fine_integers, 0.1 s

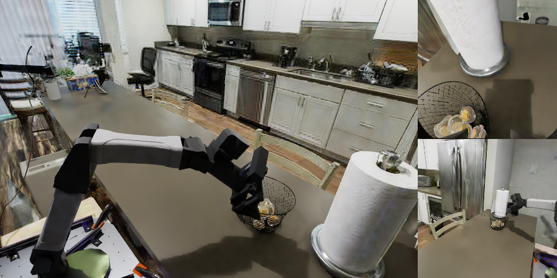R 475 -309 127, 50 -67 -55, -85 -49 -19, 58. Camera 74 -534 578, 59 65 -48, 75 -66 3
47508,-30872,12728,21088,-13705,12673,5788

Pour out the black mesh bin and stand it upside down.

48421,-31636,10337,21195,-13606,12614,5573
